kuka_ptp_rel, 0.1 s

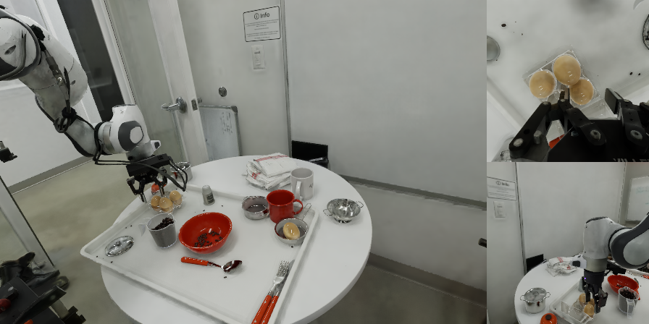R joints 18 51 5 -95 -8 144 -34, 609 261 77, -2 -1 -100, -89 46 1, 55. Camera 133 -521 583, 72 53 -44, 54 -83 -13

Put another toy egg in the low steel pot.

PTP_REL {A1 0.12, A2 0.22, A3 -0.10, A4 0.09, A5 -0.05, A6 0.17, A7 0.23}
GRIP(55.6)
